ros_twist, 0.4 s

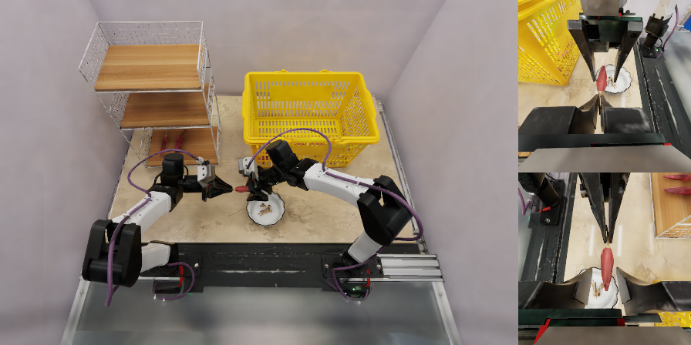R 227 46 117, -8 83 -55, 100 8 -3, 52. L 229 113 134, 12 -98 -19, -99 -13 3, 5. Camera -162 17 957, 48 -1 -88, 0 -100 1

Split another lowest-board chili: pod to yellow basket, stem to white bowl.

right_twist: {linear: {x: -0.002, y: 0.031, z: -0.002}, angular: {x: -0.01, y: 0.00, z: -0.01}}
right_gripper: {position: 0.053}
left_twist: {linear: {x: 0.000, y: 0.000, z: 0.000}, angular: {x: 0.00, y: 0.00, z: 0.00}}
left_gripper: {position: 0.004}
